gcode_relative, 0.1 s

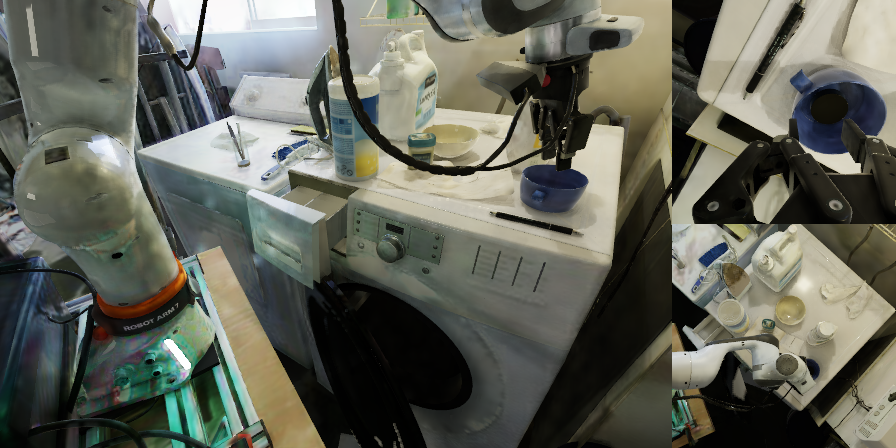R 665 -217 100, 17 -16 -97, 54 84 -5, 41. Camera 89 -482 354, 38 73 -57, 86 -51 -8

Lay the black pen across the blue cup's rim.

G91 G1 X-8.3 Y-0.8 Z-3.7 A-1.8 B-2.2 C-4.7 S28.1
